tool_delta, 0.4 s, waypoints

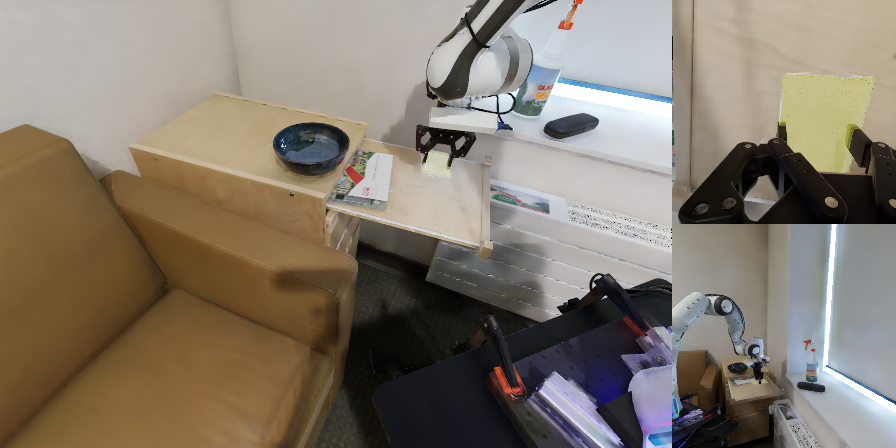R 280 453 711, 0 100 2, -98 0 18, 60. Camera 466, 3 69 72, 100 -5 0

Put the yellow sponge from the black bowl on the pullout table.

R501492531500499500467
